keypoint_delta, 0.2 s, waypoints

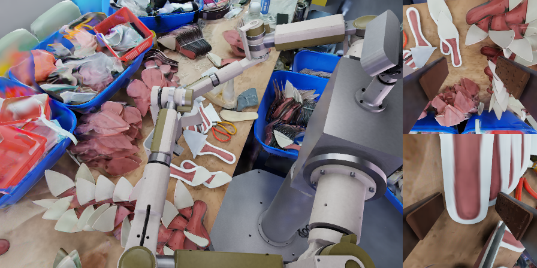R -45 1049 763, 26 96 13, 96 -26 1, 72. L -109 794 464, 0 100 0, -45 0 -89, 69. Camera 1073, 0 81 58, 100 0 0

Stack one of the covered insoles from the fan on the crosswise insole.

R500500500539489500461511500 L500500500502500505498500496
